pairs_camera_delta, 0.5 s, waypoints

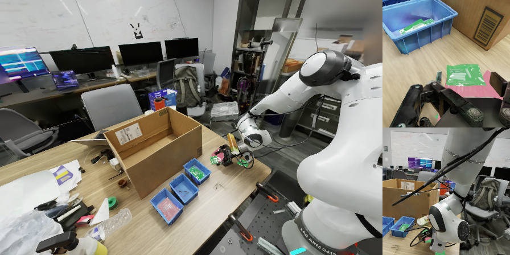R 161 207 914, -79 46 41, 0 -66 75, 75. Camera 738, -5 -81 -59

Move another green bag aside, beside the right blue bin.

position x=+1 y=-2 z=-2 rotation rx=-0.1 ry=+0.1 rz=-0.2 grip=+1
